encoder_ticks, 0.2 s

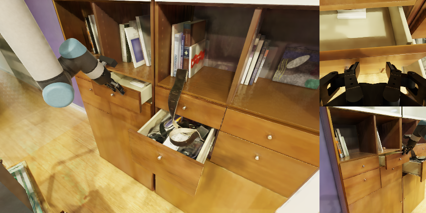R joints -198 -53 134 -203 -76 -20, 566 15 328, 57 6 -82, 10 -99 0, 50. Camera 205 -594 708, 61 55 -57, 68 -73 1
-208,1445,3569,-262,1179,1819,50

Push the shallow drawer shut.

-194,1454,3539,-243,1171,1831,50
